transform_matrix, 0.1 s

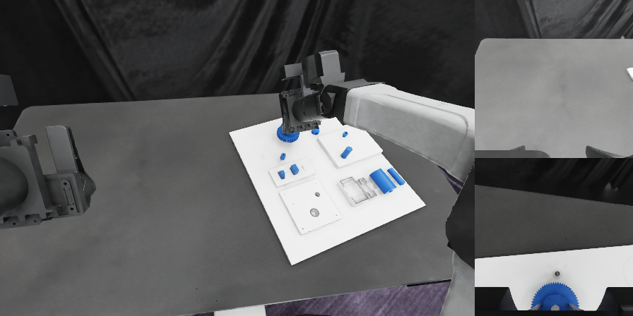R 530 -190 57, 62 7 -78, 11 -99 0, 30. L 330 246 232, 73 -1 -68, -3 -100 -1, 74. Camera 157 40 536, 53 -13 -84, -17 -98 4
right matrix: 0.773 0.111 0.625 0.530 0.084 -0.994 0.072 -0.190 0.629 -0.003 -0.777 0.057; gripper: 0.030
left matrix: 0.680 -0.026 0.733 0.330 -0.024 -1.000 -0.012 0.246 0.733 -0.010 -0.680 0.232; gripper: 0.074

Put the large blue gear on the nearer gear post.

right matrix: 0.743 0.111 0.660 0.534 0.083 -0.994 0.074 -0.187 0.665 0.000 -0.747 0.067; gripper: 0.015
left matrix: 0.682 -0.025 0.731 0.330 -0.024 -1.000 -0.012 0.246 0.731 -0.010 -0.682 0.232
